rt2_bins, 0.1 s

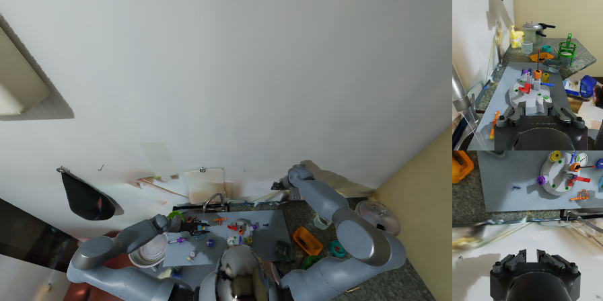R 508 -272 400, 38 16 -91, 0 98 18, 20. L 360 128 221, 5 -86 -50, -100 -6 0, 34. Camera -41 38 1313, 70 -3 -72, -5 -100 -1

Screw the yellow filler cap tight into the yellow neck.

0 128 129 125 124 128 132 206 128 128 128 128 128 128 171
